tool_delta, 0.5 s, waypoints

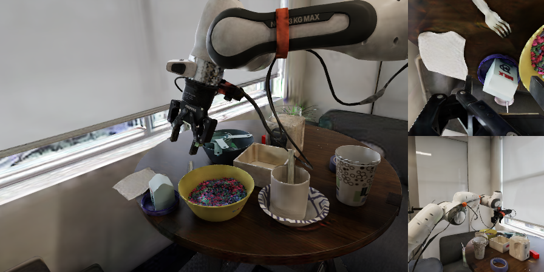R -72 271 599, -36 93 -5, 68 22 -70, 72. Camera 401, -3 38 92, 100 7 0

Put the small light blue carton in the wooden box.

R433507525493482552501
